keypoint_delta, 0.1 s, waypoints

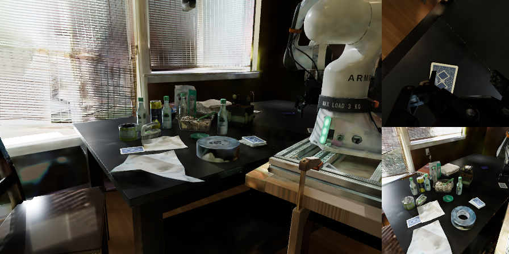R 564 232 1088, 2 100 -3, -98 2 20, 87. Camera 309, 0 24 97, 100 0 0

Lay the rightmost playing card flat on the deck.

R528525525497501496500499512
